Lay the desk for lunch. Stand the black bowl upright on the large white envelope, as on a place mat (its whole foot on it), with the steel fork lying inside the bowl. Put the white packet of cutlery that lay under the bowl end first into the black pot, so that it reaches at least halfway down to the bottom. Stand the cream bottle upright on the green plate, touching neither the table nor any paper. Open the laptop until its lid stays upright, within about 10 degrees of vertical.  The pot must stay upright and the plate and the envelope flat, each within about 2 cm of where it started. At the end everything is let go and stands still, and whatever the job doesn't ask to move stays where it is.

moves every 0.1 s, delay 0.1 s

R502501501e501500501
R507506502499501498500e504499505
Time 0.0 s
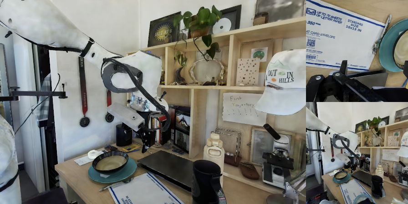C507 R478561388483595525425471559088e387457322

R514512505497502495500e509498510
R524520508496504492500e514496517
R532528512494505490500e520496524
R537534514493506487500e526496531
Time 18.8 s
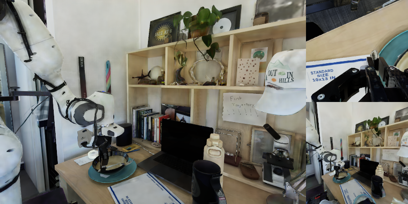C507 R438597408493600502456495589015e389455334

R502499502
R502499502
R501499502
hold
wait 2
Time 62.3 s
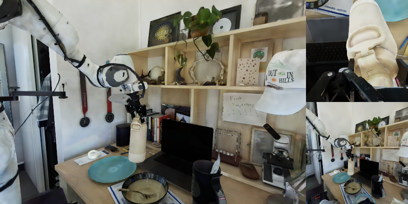C507 R469550449518595525427496568068e389455341

R426491498500503495490
R441496495500503495490
R453501492499503495490
R466508491499503495490
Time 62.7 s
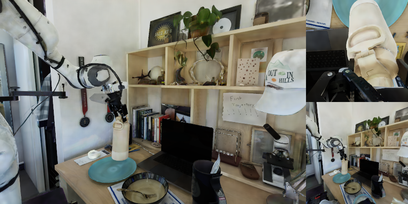C507 R447551453519595525427496568068e382456336

R474513491500503495490
R484519491500503495490
R490524490500503495490
R496521490500502495490
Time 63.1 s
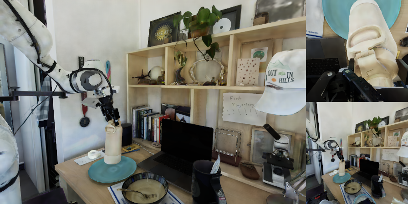C507 R439558453519595524427497568068e380456336

R501517492500502495490
R504507493501502495490
R505500493501502495490
R506495493501502495490
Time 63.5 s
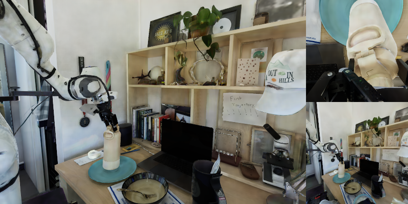C507 R438564452519595525427497568068e381456338

R505493492500502495490
R505492492500502495490
R505492492500502495490
R504492492500502496490
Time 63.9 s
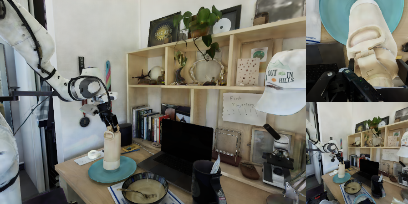C507 R439564452520595525427498569068e381456337

R503493493500502497490
R501495494
R500497495
R499499497
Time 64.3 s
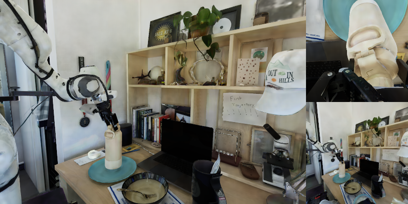C507 R440562451524594525429499570068e379456336

hold
hold
hold
hold
